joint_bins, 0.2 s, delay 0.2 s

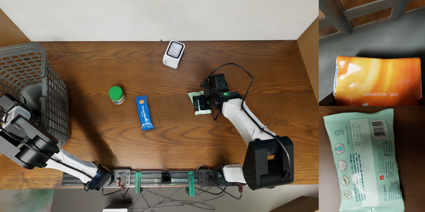R joints 8 90 55 -35 0 1, 334 -198 81, 35 5 -94, 15 -99 0, 97. L joints 51 116 76 -24 -15 -29, 249 640 43, 4 48 -87, 99 -10 0, 50. Camera 19 18 871, 35 0 -94, -1 -100 0

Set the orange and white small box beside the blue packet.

128 128 128 128 128 128 255 125 116 148 92 130 130 119
